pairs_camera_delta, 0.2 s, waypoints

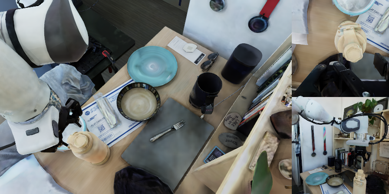R -211 104 525, 1 46 89, 45 -80 41, 57. Camera 826, -1 -45 -89

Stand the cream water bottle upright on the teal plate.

position x=+1 y=+4 z=+0 rotation rx=+0.4 ry=-0.6 rz=+0.1 grip=+1
